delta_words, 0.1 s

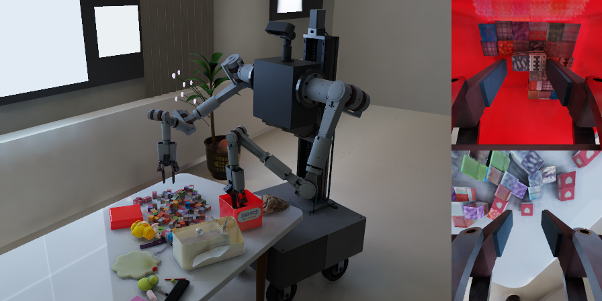R -271 843 1893, 0 100 0, -100 0 5, 37. L 52 846 1606, 9 99 4, -49 1 87, 50. Camera 915, 0 34 94, 100 0 0

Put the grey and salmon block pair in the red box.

R right 0 tipaway 0 open 1 L left 3 up 39 away 1 tipaway 0 close 11
